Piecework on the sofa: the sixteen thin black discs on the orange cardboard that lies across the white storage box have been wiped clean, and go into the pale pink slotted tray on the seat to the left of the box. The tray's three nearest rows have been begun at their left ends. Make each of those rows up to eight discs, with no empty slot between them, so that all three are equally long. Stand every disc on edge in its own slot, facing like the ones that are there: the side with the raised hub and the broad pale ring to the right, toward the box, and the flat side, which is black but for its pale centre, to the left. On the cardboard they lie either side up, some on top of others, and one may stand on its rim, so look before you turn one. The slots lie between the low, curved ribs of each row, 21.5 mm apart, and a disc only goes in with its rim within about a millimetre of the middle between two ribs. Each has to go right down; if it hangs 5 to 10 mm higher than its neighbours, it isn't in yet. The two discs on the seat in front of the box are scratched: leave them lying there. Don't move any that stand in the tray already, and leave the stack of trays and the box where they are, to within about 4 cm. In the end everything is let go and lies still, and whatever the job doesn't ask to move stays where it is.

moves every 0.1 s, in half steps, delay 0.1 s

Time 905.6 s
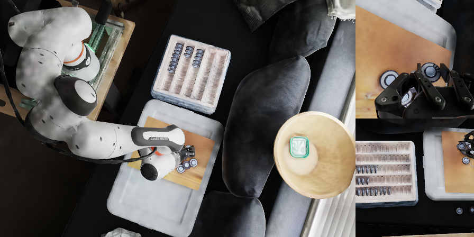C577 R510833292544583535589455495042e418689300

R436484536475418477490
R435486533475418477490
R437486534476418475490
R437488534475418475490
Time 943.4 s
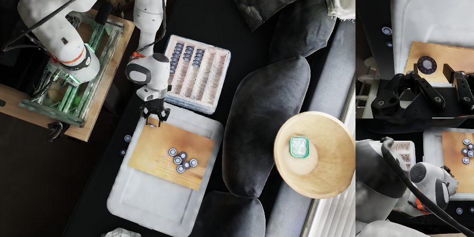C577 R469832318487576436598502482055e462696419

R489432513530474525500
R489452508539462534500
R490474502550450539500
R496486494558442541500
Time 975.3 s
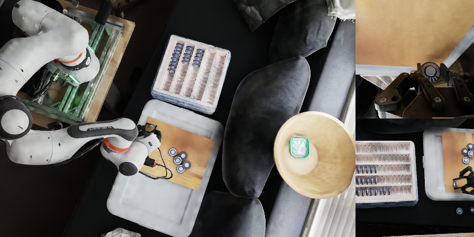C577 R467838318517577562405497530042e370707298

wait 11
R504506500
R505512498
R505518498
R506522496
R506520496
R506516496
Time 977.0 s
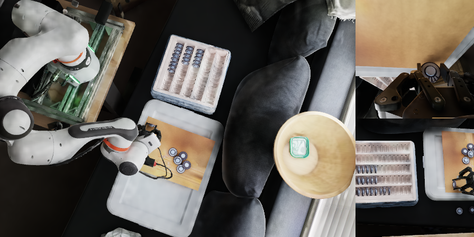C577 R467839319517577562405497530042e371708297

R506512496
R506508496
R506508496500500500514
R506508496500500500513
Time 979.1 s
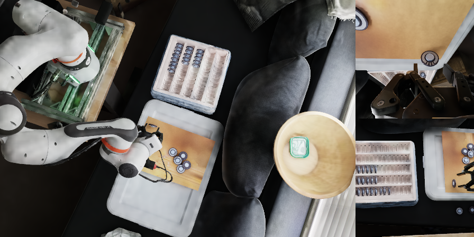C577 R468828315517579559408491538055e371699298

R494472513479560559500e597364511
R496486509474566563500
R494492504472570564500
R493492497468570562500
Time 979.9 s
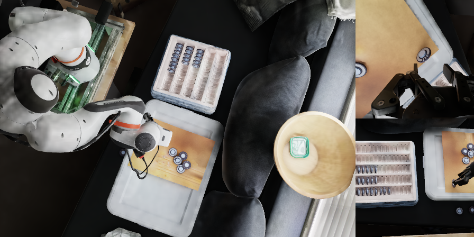C577 R471827318500594535461468586054e400675303

R490482489457578539480e638412591
R494482490454578536490
R497482492457574530500
R497484492457570526500
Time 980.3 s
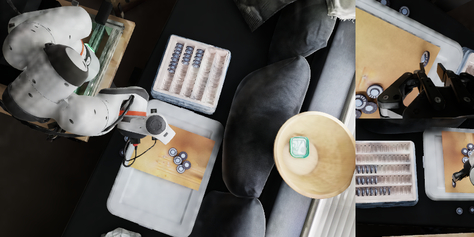C577 R471827318490598518502482598032e419666312

R494496495467554518500
R489508495475540510500
R484520497487524505500
R483530494496512500500
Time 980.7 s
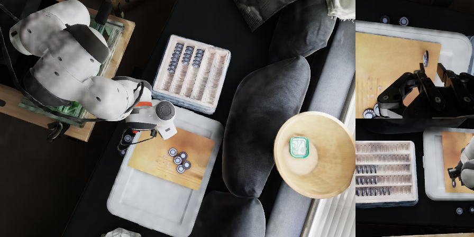C577 R471828317482598505527500596032e432662321

R486534498499506497500
R489536499
R495532502
R501526503
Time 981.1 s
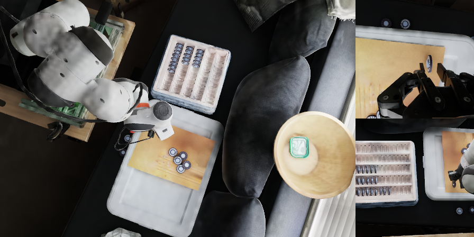C577 R468831317482598505528500596032e434664320

R504518502
R506512501
R504508500
R503508499
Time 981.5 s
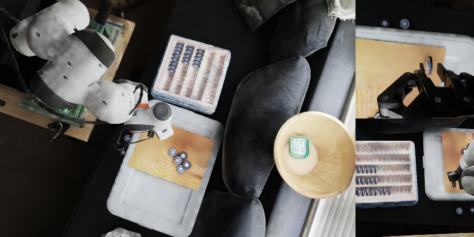C577 R468833317483598505528500596032e435666320

R503508499
R500506500
hold
hold
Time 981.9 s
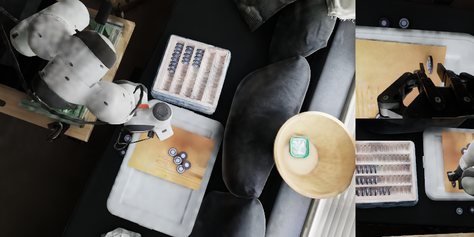C577 R469834317483598505530500595032e435666320

hold
hold
hold
R500498500500500500468
R500498500500500500468
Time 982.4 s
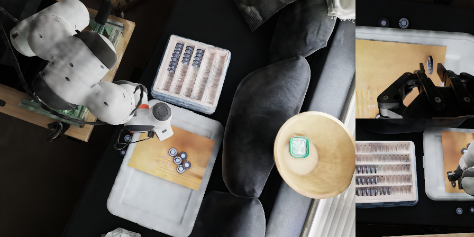C577 R469834317483598505530500595031e435667319

R500498500500500500470
R500498500500500500481
R500498500500500500491
R500498500500500500494
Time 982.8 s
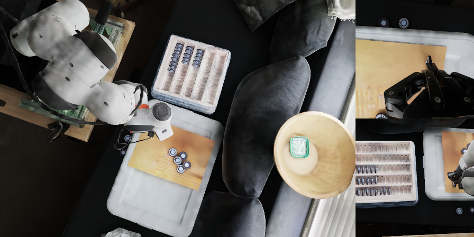C577 R469834317483598505530500595006e435666319

R500498500500500500494
R500498500500500500494
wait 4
R500482500
R500466500
R502442505
R499420511
R503420539502500501494
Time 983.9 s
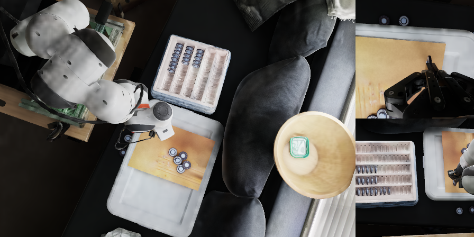C577 R471831317485599505531500595006e434664321

R507426563500498500494
R523458604499496497494
R536484637499498497494
R556510662498500495494
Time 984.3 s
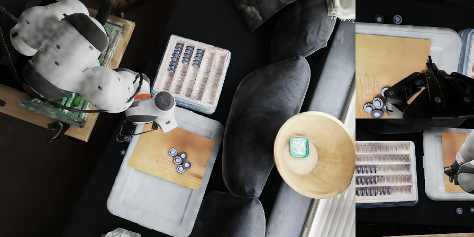C577 R476823328488599504530500595006e435658328

R567524671497500492494e603516587
R568534668495502491494e612528600
R568542663495502491494
R572546656495502491494
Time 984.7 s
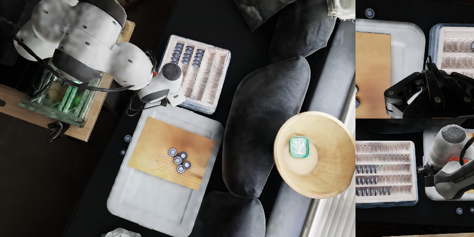C577 R486825352492600503530500595006e447659339

R577550650496502489494
R574554642495502491494
R571558634495502491494
R563560623496502494494
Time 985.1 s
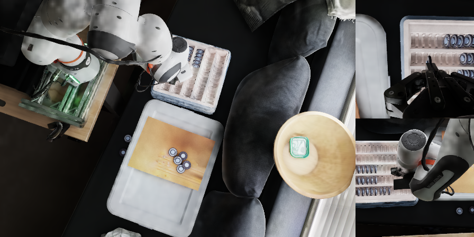C577 R498830380498600500530500595006e460665358

R557562612
R545566590
R536568573e542568560
R525568550e537564549
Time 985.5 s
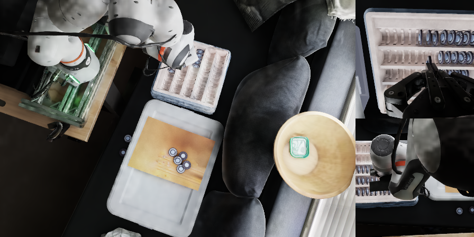C577 R505837397500600500530499595006e467673370

R519566535
R512556517
R507550503
R506538496
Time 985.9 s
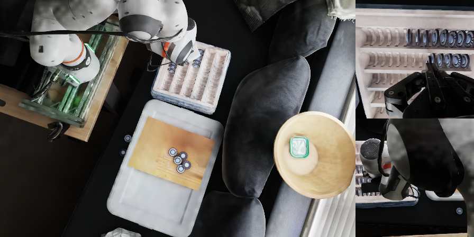C577 R506843402500600500530501596006e470678374

R504528495
R504518497
R503514499
R502510501
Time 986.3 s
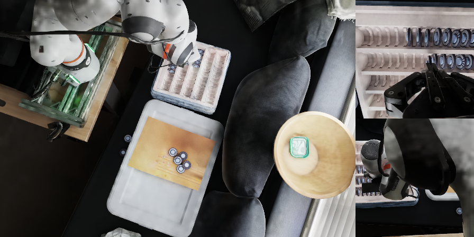C577 R507846401500600499530501595006e472681375

R500510500
R500510500
R500508500
R500504500
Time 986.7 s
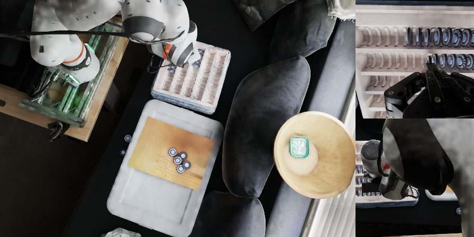C577 R507847401499600499531501595006e472682375

hold
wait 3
R499504497
R500510496
R499510497
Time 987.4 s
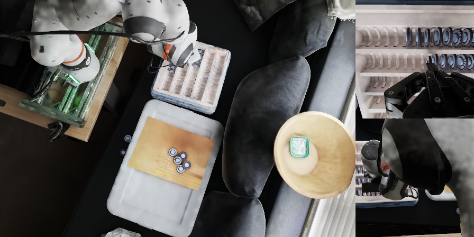C577 R507848401499600499531501595006e472683376

R501508498
R500506500
hold
hold
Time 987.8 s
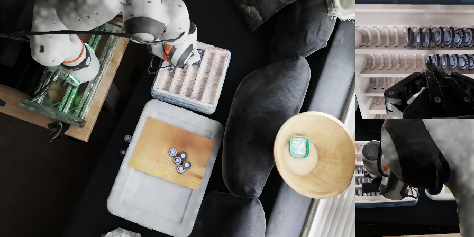C577 R507849401499600499531501595006e473684376

hold
R502504501
R502508501
R500510500
R500512500
R500514500
R500514500
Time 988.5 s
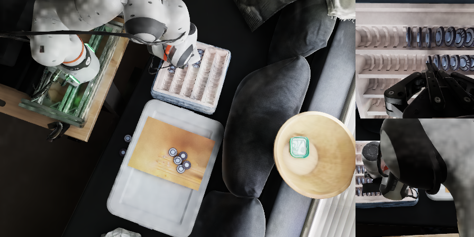C577 R507850401499600499531501595006e473685376

R502512501502500501494
R502512501
R502512501
R502514501
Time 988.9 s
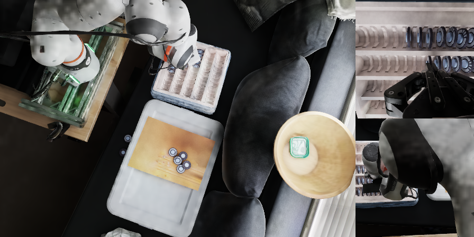C577 R507852401499600500531501595006e474687376

R500516500501502503494
R500518500
R501514498
R500510500
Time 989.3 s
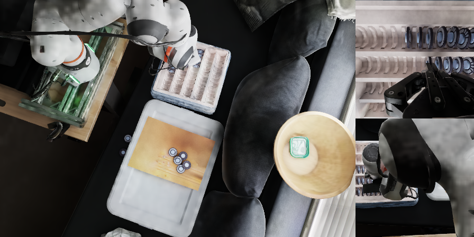C577 R507854401499600500531501595006e474688376

R500506500
R500506500
R500506500
R500506500
R500506500
R500506500
R500506500501500503514
R500506500501500503505
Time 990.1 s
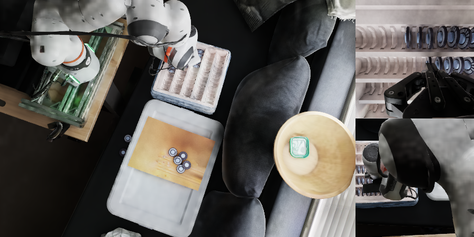C577 R507854401499600500532501595006e474689376

R500506500501500503505
hold
hold
R498496499
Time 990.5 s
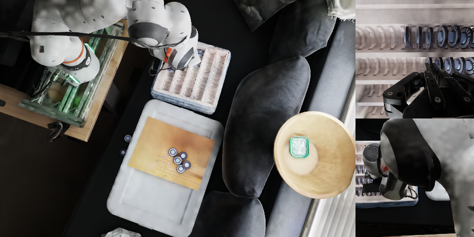C577 R507855401498600500532501595010e475690375

R498494499
R498494499
R498494499
R498494499
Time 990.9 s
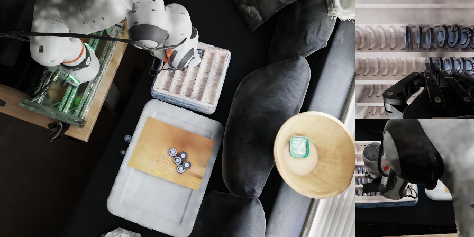C577 R507856401497600500532500595011e475690374

R498494499
R498486499
R498478499
R499460497
R498442495498498499500
R497428470494486499500
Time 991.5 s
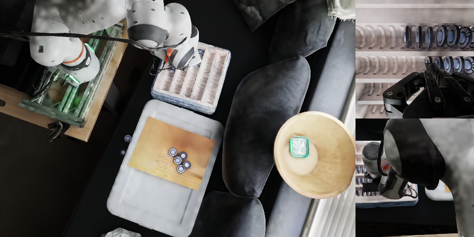C577 R508853401498600500531500595011e474687374

R492418443488474501500
R487420403481454502500
R485424373477438502500
R484434344471424506540
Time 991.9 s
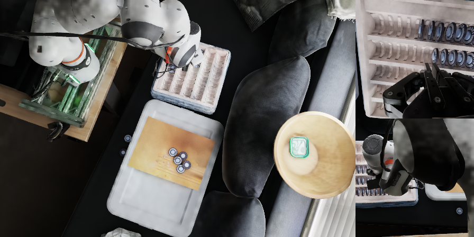C577 R509844391498600492513508599011e470679370

R484442324468416507540
R486446320466414510540
R488448326464414514530e473452496
R491446334465416519520e474458499
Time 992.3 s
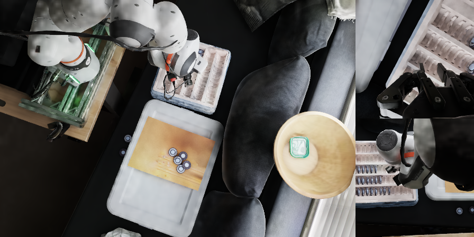C577 R508838368499597477475522594037e467673366

R493446339465418521511
R495444343464418525500
R495444343464420529500
R495444343465422532500
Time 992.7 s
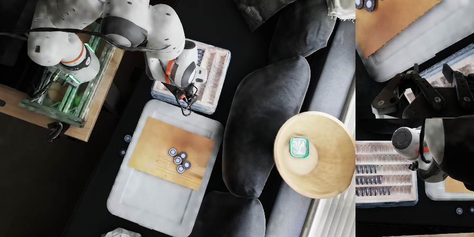C577 R507831339501591458432532566053e464668364

R497446343463422536500
R500452343464426538500
R504462344463428540500
R510480345464430543500
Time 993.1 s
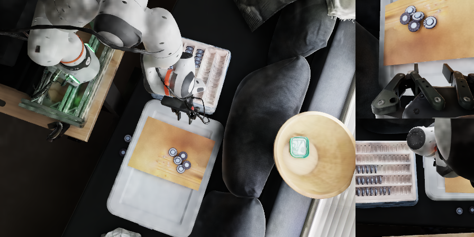C577 R506825317502583444410526535053e463667362

R512498346466434544500
R512526350468438544500
R513548353469444545500
R515560376476454537500
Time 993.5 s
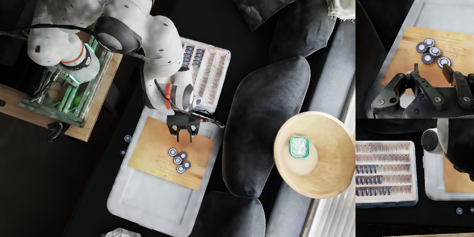C577 R505822294505572431400507501053e465671359

R519566396482462529500
R519558432490474517500
R519546456494484508500
R518528480499492502500
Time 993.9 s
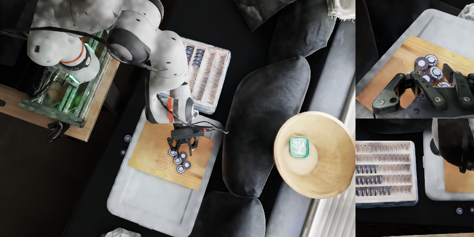C577 R505829280506566425401492485053e469681356

R517514493
R515506496
R512504499
R510504498
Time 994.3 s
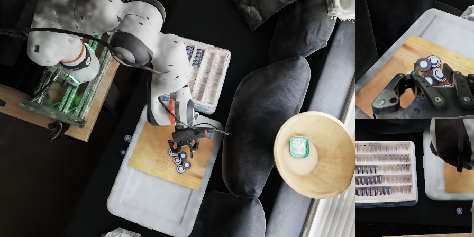C577 R506831278506565424402491484053e470684356

R507504499
R507504499
R507504499
R507504499
R505506498
R503506499
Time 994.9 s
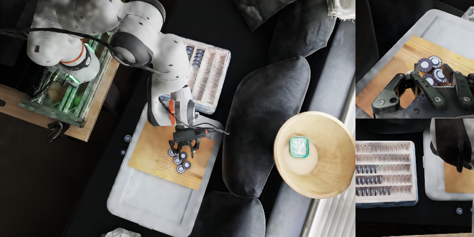C577 R507831278507565424402491483053e470684356

R502504501
hold
hold
hold
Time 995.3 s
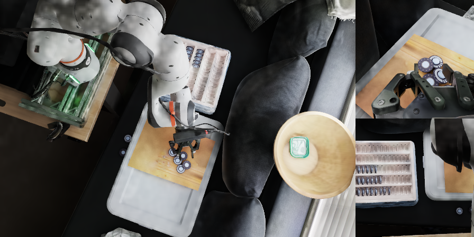C577 R507832278508566425402491482053e471685356

hold
hold
hold
hold
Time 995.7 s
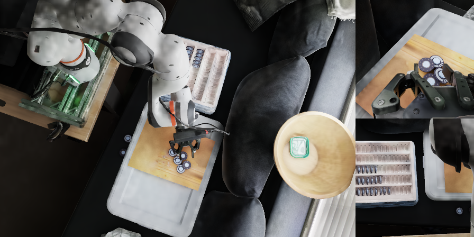C577 R508832278508566425402491482053e471685356

hold
hold
R499508488498500499507
R502516477496500498507
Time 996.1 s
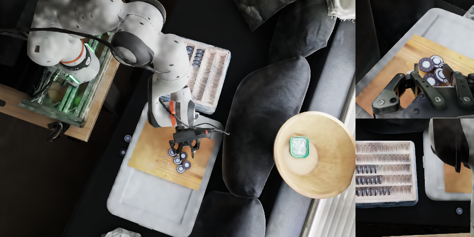C577 R508832278508566425402492482053e471686356

R505528462494500499506
R510538452492500498500
R511542450492500498500
R510544452492500498500
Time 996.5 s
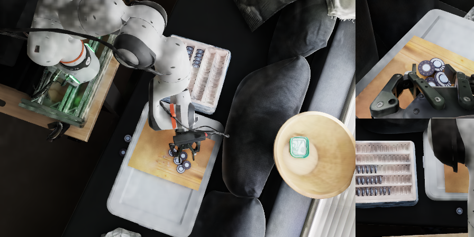C577 R508835274508564424402491482060e472689355

R508540464495500497500
R507536477
R504528487
R503520495
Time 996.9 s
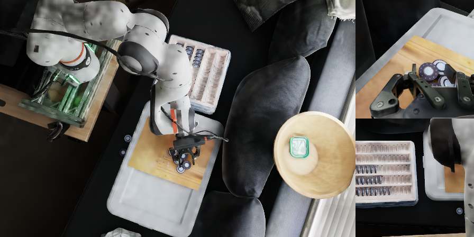C577 R508841270509562422402492482060e473696354

R504512497
R504504497
R504502497
R504500497
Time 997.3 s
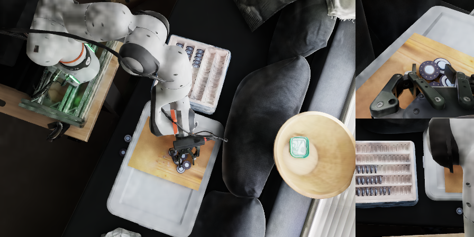C577 R508842270509562422402492482060e473698353

R504500497
R504500497
hold
hold
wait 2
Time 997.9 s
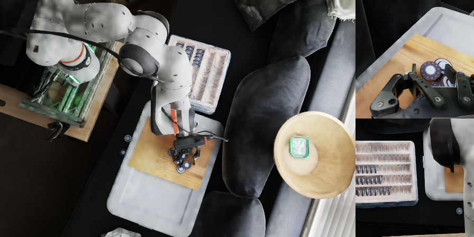C577 R508842270509561422402492482060e473698353

R499500497502502501460
R499500497502502501460
R498502499502502501460
R500504504502500501460
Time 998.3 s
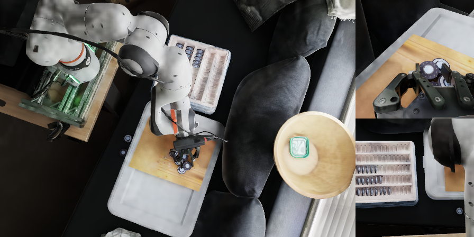C577 R508842269509561421402493483041e473697353

R499506506504500502460
R499506506503500504460
R499506506503500504460
R499506506
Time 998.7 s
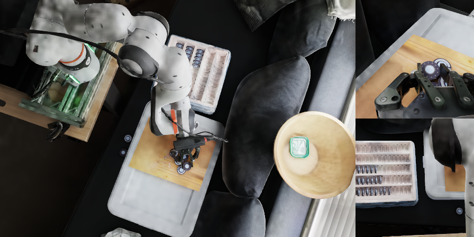C577 R508842269509561421402493483041e473697352

R499506506
R499504506
R499506506
R499488506504506495490
R499472506505512489490
R497448507508522479490
R493426510509530471490
R480424519510542460490
R467430531511552454490
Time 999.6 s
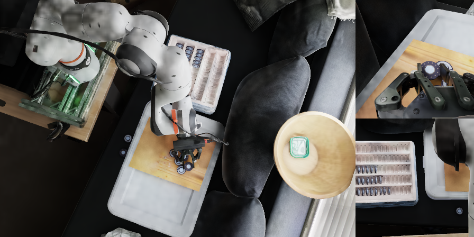C577 R510837269509561421400504491041e472694352

R453452546512562446490
R442470556512568442490
R437480558511570439490
R435484558510572438490
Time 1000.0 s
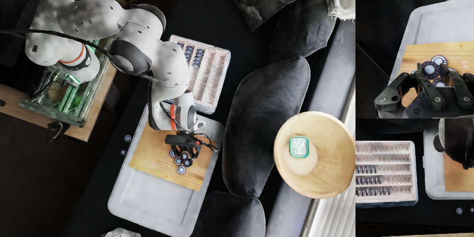C577 R507833274505565424407531521041e470686351

R437482554507572439490
R439478553506572441490
R440476551504574440490
R440474551502574441490
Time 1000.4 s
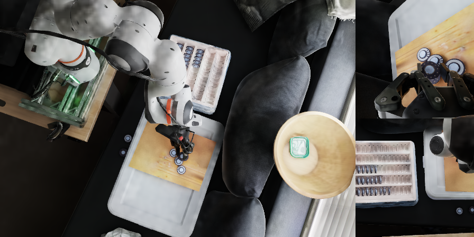C577 R501834281500568427434555551041e468682351

R438474550501574443490
R437476552500576445490
R436476551498576444490
R436476551498576444490
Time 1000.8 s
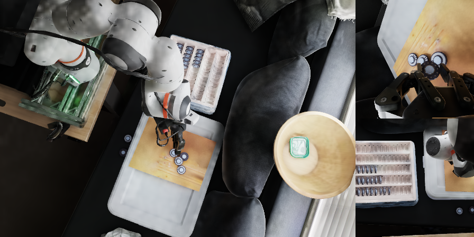C577 R496833288495570429477568569041e467679351

R436476551497576445490
R436476549495576446490
R436476549494576448490
R436476549491578449490e480462504
